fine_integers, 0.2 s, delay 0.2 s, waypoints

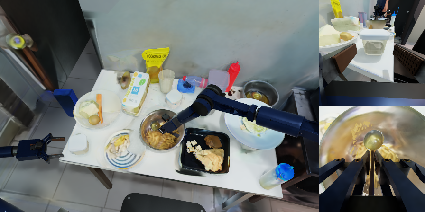R 466 61 82, 16 42 -89, 83 -55 -11, 9. L 320 497 49, 34 -92 -20, -94 -35 -1, 73. Camera 17 -1 931, 56 9 -82, 16 -99 0
46613,6140,8168,-24703,-12868,-4969,871,31976,49654,4873,16401,-11490,13444,7340

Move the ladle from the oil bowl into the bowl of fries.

46232,5937,5078,-24725,-12943,-4804,283,31991,49676,4862,16441,-11486,13411,7540
